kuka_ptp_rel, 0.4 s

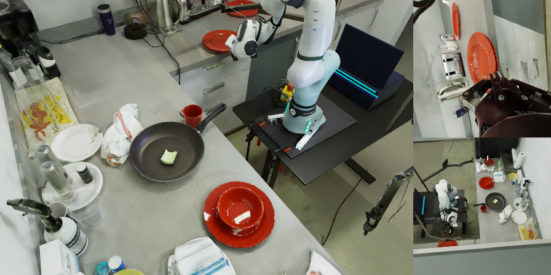R joints -88 12 3 -138 -145 149 71, 10 -585 39, -23 -81 -55, 15 52 -84, 5. Camera 914 625 985, -34 -56 -76, -85 52 0

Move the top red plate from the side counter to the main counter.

PTP_REL {A1 1.44, A2 -3.78, A3 1.59, A4 -6.78, A5 -1.32, A6 -10.04, A7 3.57}
GRIP(0.4)
